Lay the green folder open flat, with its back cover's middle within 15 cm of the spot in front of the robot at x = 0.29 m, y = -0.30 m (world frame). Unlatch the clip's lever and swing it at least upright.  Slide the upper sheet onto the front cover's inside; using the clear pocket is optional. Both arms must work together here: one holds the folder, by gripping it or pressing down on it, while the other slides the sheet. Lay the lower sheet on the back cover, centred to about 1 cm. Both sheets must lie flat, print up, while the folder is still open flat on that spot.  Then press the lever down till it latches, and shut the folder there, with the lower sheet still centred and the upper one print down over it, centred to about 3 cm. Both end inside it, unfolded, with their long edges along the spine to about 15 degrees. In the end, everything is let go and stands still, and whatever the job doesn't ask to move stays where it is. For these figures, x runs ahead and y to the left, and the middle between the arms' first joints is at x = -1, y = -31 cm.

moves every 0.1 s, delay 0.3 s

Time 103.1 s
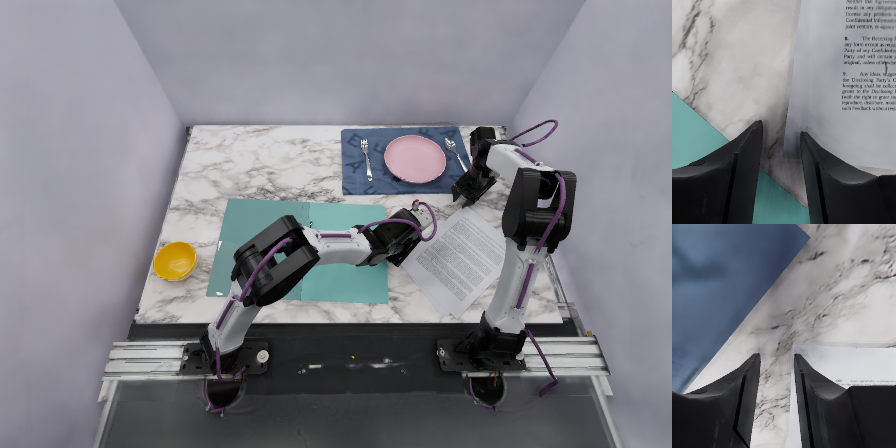C561 R594710392519596518566501425028 L543708351552572545566499425030

R481505501499500505500 L497504499
R481505501499500505500 L497504499
R481505501499500505500 L497504499
R483505501499500505500 L497504499
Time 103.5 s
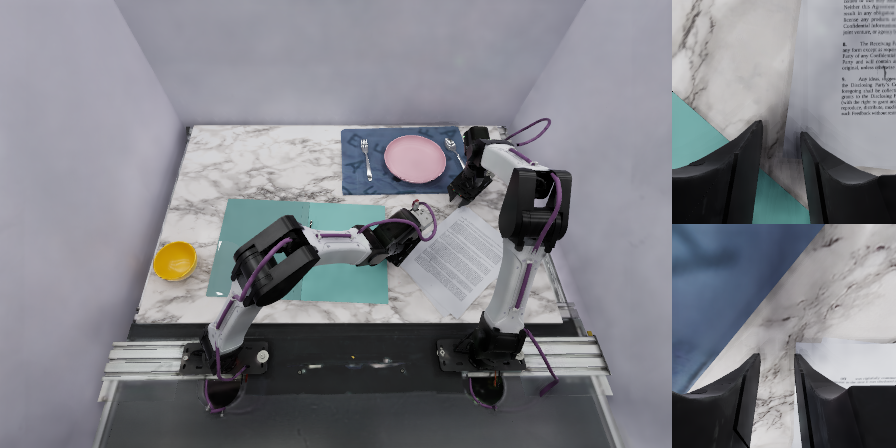C561 R591710392520596519566501425028 L543708351552572545566499425030

R485505500499499505500 L497504499
R487505500499499505500 L497504499
R487505500498499505500 L497504499
R488505500498499505500 L497504499
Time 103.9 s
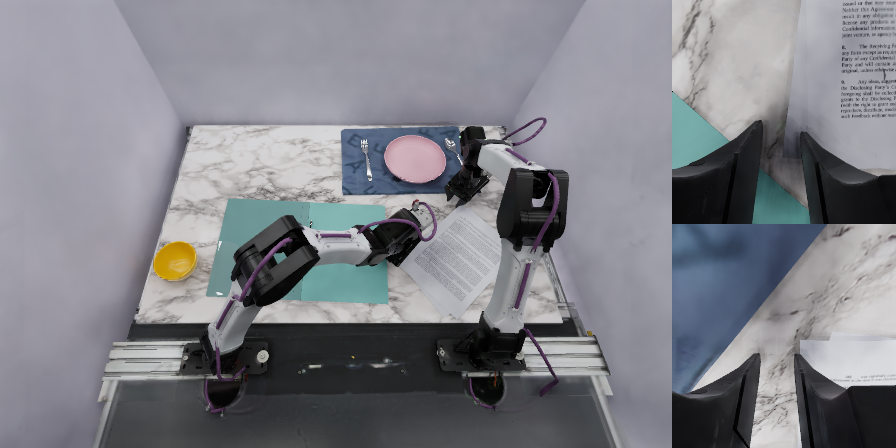C561 R589710392521596519565501424028 L543708351552572545566499425030

R488505500499499505500 L497504499
R488505500499499505500 L497504499
R490505499498499504500 L497504499
R491504499498499504500 L497504499
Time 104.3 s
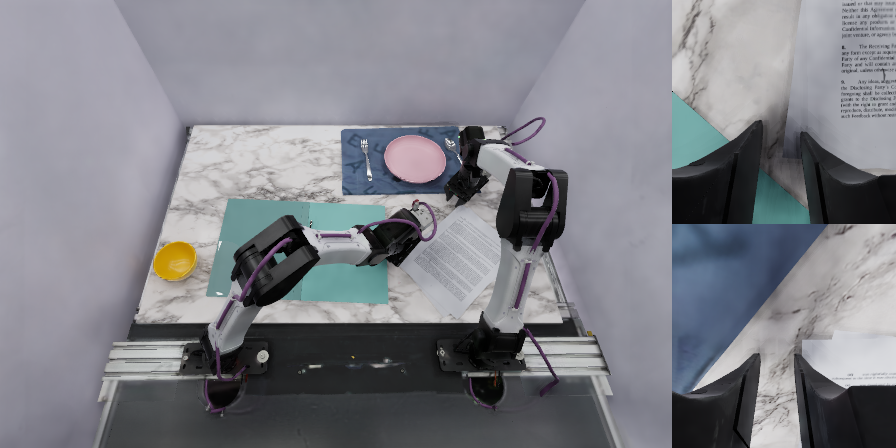C561 R589710392521596519565501424028 L543708351552572545566499425030

R493504499499499503500 L497504499
R495504498 L497504499
R496504497 L497504499
R496504497 L497504499
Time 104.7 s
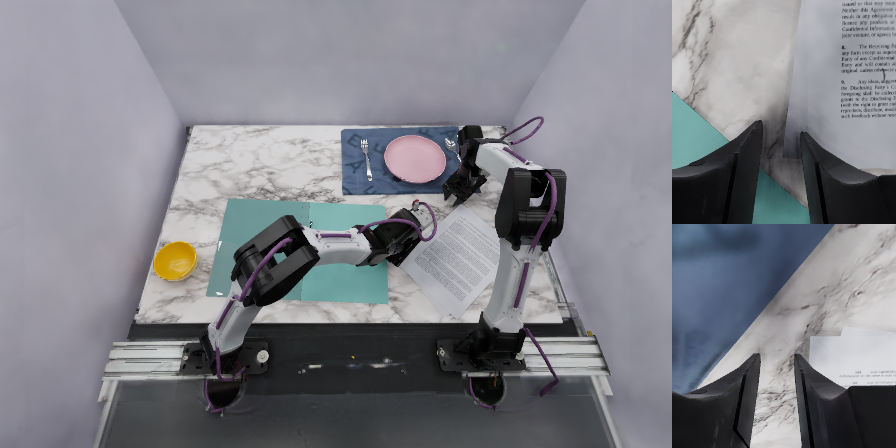C561 R587710393519596519565502424028 L543708351552572545566499425030

R496504497 L497504499
R496504497 L497504499
R496504497 L497504499
R496504497 L497504499
R496504497 L497504499
R496505497 L497504499
R496505497 L497504499
R497498497 L497504499
R497490497 L497504499
R500487494 L497504499
R504484492 L497504499
R514484488 L497504499
